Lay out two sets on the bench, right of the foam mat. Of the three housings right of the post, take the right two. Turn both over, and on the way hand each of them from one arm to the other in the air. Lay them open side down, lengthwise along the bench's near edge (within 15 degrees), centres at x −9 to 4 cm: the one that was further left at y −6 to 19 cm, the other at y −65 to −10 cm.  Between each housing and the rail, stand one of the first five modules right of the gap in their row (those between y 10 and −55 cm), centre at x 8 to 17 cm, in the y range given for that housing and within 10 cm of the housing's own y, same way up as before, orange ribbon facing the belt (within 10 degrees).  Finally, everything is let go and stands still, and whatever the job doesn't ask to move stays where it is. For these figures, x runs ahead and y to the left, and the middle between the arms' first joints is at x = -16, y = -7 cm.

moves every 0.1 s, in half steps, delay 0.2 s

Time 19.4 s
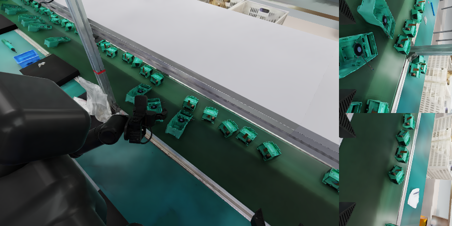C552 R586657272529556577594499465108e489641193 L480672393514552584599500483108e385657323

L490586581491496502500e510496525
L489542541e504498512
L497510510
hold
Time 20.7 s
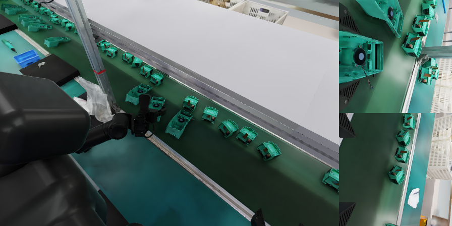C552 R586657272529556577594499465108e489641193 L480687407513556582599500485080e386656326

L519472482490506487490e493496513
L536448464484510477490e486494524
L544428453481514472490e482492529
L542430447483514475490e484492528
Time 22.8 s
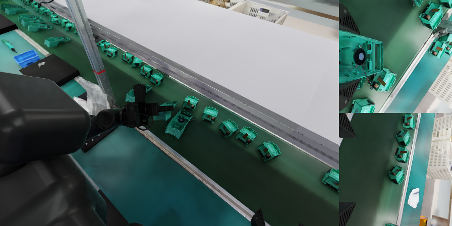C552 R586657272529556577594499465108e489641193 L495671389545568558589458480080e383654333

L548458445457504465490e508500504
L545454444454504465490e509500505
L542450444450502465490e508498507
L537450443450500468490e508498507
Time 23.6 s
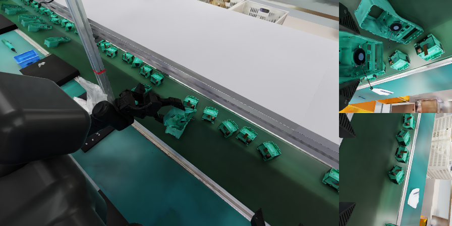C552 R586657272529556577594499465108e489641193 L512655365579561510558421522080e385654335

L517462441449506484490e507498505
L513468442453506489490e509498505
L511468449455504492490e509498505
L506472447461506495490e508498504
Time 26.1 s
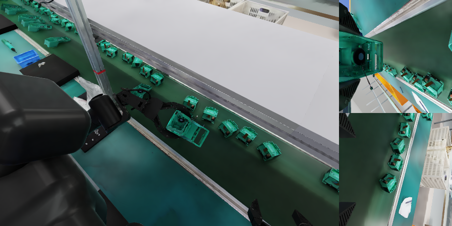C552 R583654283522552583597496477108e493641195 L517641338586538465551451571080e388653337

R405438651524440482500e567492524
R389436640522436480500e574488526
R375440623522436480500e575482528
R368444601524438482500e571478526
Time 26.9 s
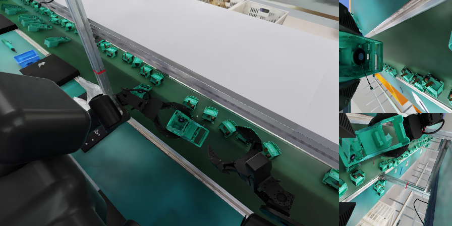C552 R539630331457524587580466550108e518636204 L517641338586538465551451571080e389653337

R422492498513462490500e547466514
R440496491509468493500e540470512
R456500486506476495500e532474508
R473500488506484495500e521480504
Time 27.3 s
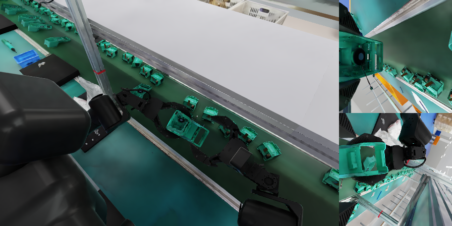C552 R521626332434520573559454566108e528629206 L517641338586538465551451571080e389653337

R485502491502490496500e512488503
R495502497e507494502
hold
hold
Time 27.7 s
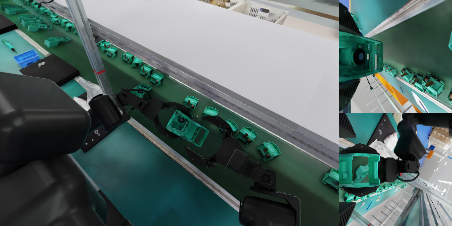C552 R516626330427519566551451571108e532626207 L517641338586538465551451571080e389653337

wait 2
R479508522e494512512
R436520558e488532537
R418518567e485538545
R447504536e491522527
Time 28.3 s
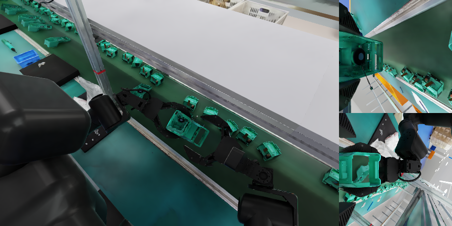C552 R513628333428520566551451571108e532627209 L517641338586538465551451571080e389653337

R486496511
hold
hold
hold
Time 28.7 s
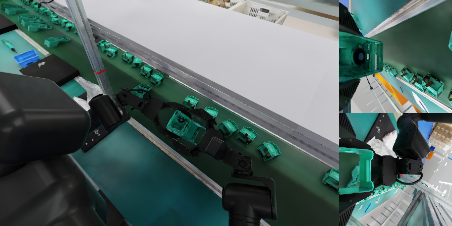C552 R505629340427520566550451571108e531631214 L517641338586538465551451571080e389653337

hold
R500500500500500500460
R500500500500500500460
R500500500500500500460
R500500500500500500460
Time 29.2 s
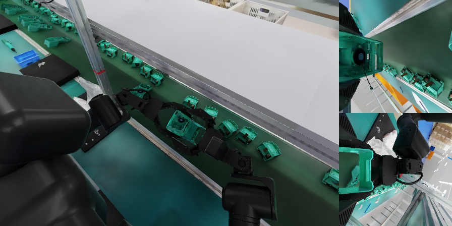C552 R505629340427520566551451571097e531631214 L517641338586538465551451571080e389653337

R497500500500500500460
R497500500500500500460
R500500500500500500460 L501500502500500500529
L501500502500500500529
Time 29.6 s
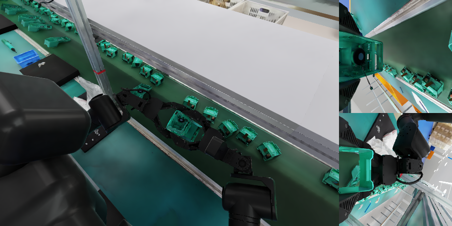C552 R505629340427520566551451571079e531631214 L517641338586538465551451571080e389653337

L500500500500500500526
L500504500500500500514
L500502500
L498504501
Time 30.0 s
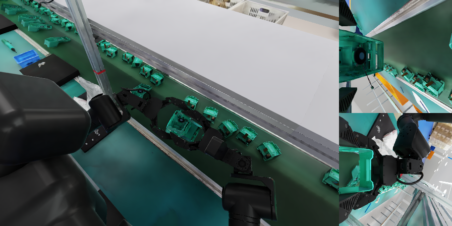C552 R505629340427520566551451571079e531631214 L517640338586537465551451571106e389653337

hold
hold
L500502503506500501500e499498508
L497508510518500504500e494488528
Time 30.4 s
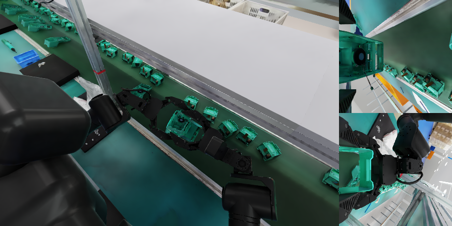C552 R505629340427520566551451571079e531631214 L517641338586537465551451571108e388653338

L493514523536500507500e488476555
L484516538554498511500e479460580
L475516555567498511500e470444595
L464508571577498511500e461426602
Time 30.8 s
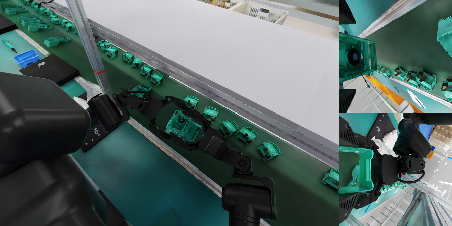C552 R505629340427520566551451571079e531631214 L516643342584546473552441562108e386649345

L452500594581494510500e449410601
L436482606582492507500e440396592
L422466614581490506500e430386575
L412450615576488504500e425384556
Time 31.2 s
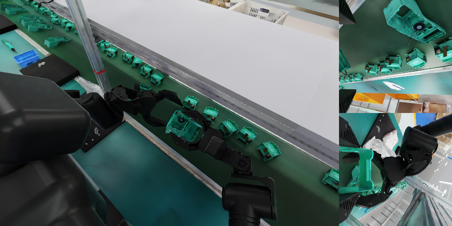C552 R505629340427520566551451571079e531631214 L507644360581559506555421526108e377634364

L406438607568488503500e422388536
L405430592557486501500e423398515
L411426577550486499500e429414500
L422434556539490498500e437432488
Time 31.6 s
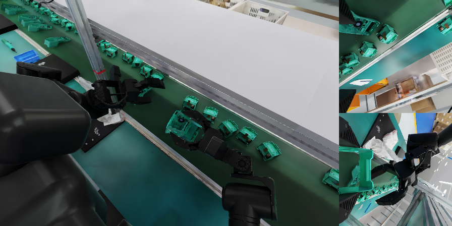C552 R505629340427520566551451571079e531631214 L489633383577547543557418488108e362612374

L440450540527492499500e450450485
L463466521516494498500e473472491
L487484505506498498500e492490496
L497496500
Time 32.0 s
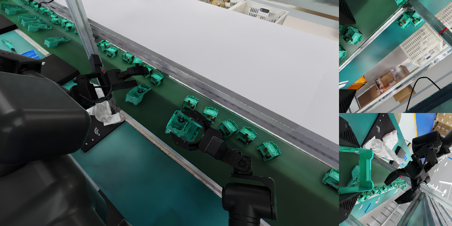C552 R505629340427520566551451571079e531631214 L475622394574534558557423473108e350599372

hold
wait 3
R492496506501502504490e498502501
R474484525498504514490e500504510
R449472548494506528490e500508523
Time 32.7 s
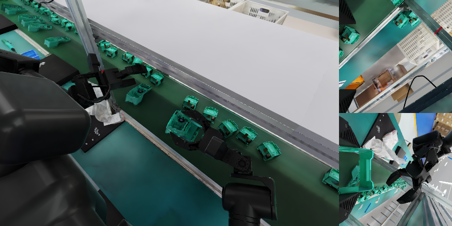C552 R505629340427519566551451570079e530631215 L474621395574533559557423472108e349598372

R424464565489508534490e503510536
R402472569481508538490e503510543
R383488564476504537490e503510549
R367510548469502529490e504508550
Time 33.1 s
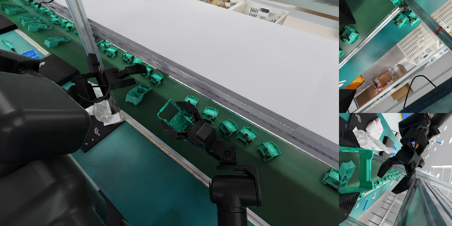C552 R495624351430509570565468569079e530633219 L474621395574533559557423472108e349598372

R360528529465500520490e504506550
R364538505466496512490e503502546
R379544488470494503490e504500540
R406540480476494498490e503500530
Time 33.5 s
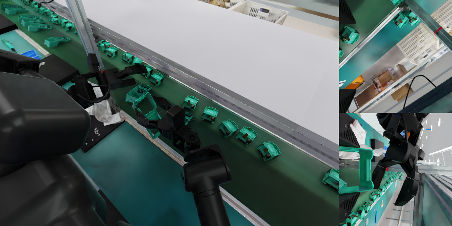C552 R470628360431511571571499570079e531634228 L474621395574533559557423472108e349598372

R440524481485496497490e502500519
R475508491e502498509
R493498498
hold
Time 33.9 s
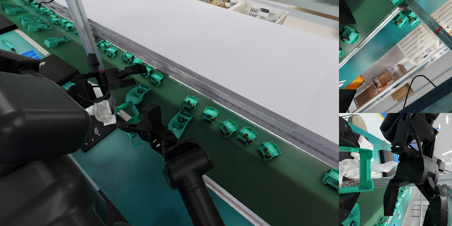C552 R454635357429522567570510571079e531635233 L474621395574533559557423472108e349598372

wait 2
R496506501e500500503
R480522503492502499490e497502515
R460546504480502498490e494504535
R435568495472500494490e492506552
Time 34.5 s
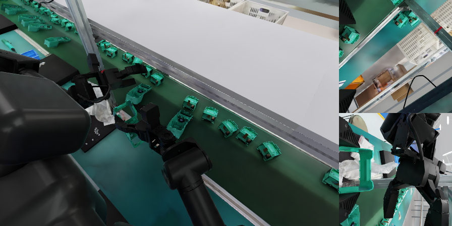C552 R453636357429523567570510571079e531635235 L474621395574533559557423472108e349598372

R421588483469498486490e488504563
R413602464467494477490e487500571
R418610444468490469490e486496577
R432612429474486460490e486492577
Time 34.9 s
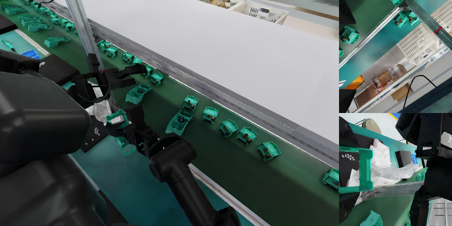C552 R440652355432541561572519567079e529635245 L474621395574533559557423472108e349598372

R453606420479482453490e484488574
R473592420484480454490e485486568
R491574433491482459490e486484557
R503554449494484467490e490486543
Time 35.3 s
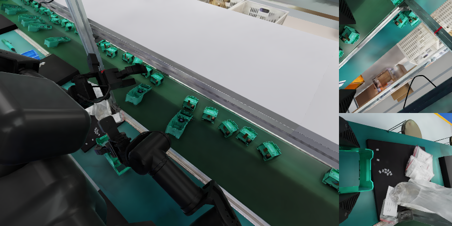C552 R429675341444569545571511570079e526634259 L474621395574533559557423472108e349598372

R508532471498490478490e494490528
R504512492500496490490e497496512
R502504499
hold
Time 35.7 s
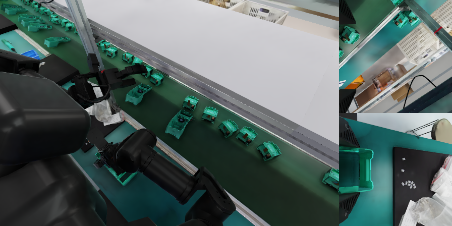C552 R429684332455581538565500576079e524632266 L474621395574533559557423472108e349598372

R504500502
hold
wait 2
R501500502500500500530
R501500502500500500530
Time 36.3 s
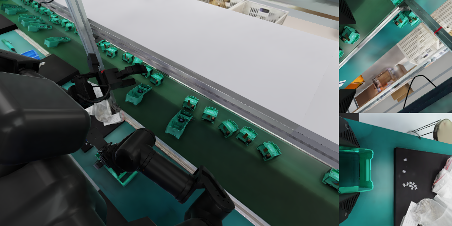C552 R429684332456581538565500576079e524632267 L474621395574533559557423472108e349598372

R501500502500500500528
R500500500500500500515
R500500500500500500505
hold
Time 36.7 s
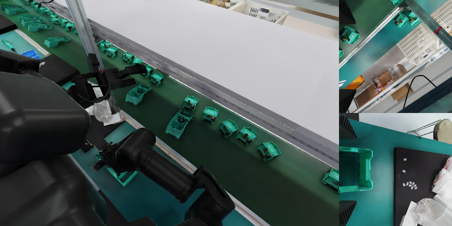C552 R429684332456581538565500576106e524632267 L474621395574533559557423472108e349598372

hold
R500492500501502502500e508492501
R500474503504504505500e526470510
R504456502503508508500e545444518
R520450502502512506500e553426522
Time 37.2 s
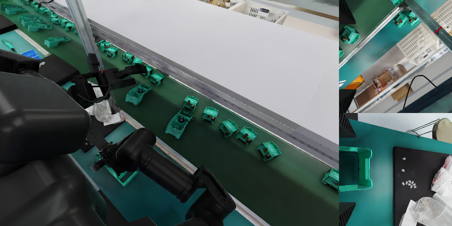C552 R429683332455581539566500575108e526630267 L474621395574533559557423472108e349598372

R531458504500514503500e549428517
R528476503500512500500e531448511
R514492502e514476505
R502500496
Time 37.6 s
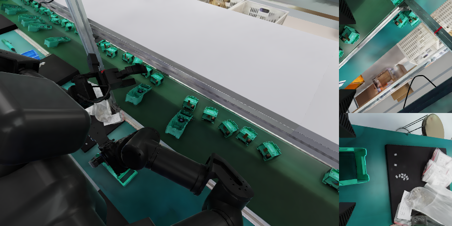C552 R432674333455578544573503569108e534619271 L474621395574533559557423472108e349598372

R499500496
R498500497
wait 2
R510500515498508501500e501498502
R542496564501528502500e501496502
R591492622503554500500e501496502
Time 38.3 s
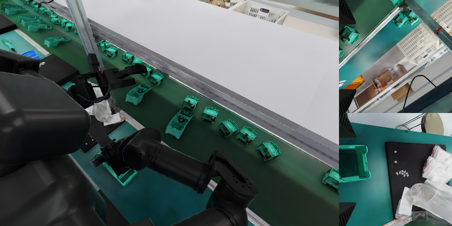C552 R434673333457578544574503567108e535616271 L474621395574533559557423472108e349598372

R646490660503578500500e502494503
R695492665502594499500e502492503
R729494640498600497500e504490505
R741496601493600498500e504492505
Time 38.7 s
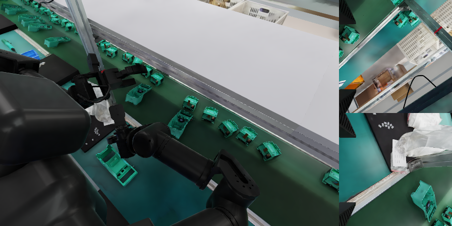C552 R456672358479578559595503530108e536615271 L474621395574533559557423472108e349598372

R724498559492592499500e502492503
R678502523490574500500e502494503
R608502505493544501500e501496502
R542500502497518500500e500498500
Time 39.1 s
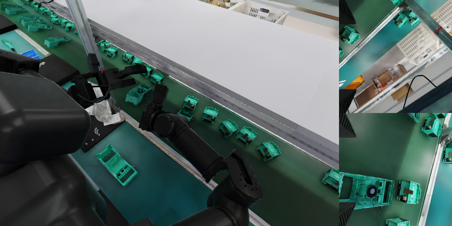C552 R501672375521581555593501463108e536613272 L474621395574533559557423472108e349598372

R508500501
hold
hold
hold
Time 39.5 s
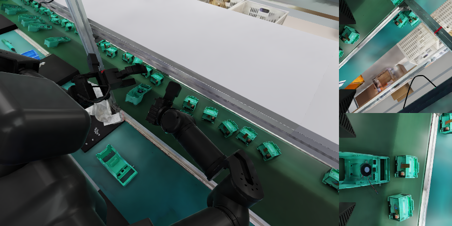C552 R511672375529582550587499451108e536613273 L474621395574533559557423472108e349598372

R504520512498498501500e495502507
R516566533495498504500e480508523
R527600545492500503500e469512535
R527588532491500502500e471510531
R513546510e484506515
R503512500
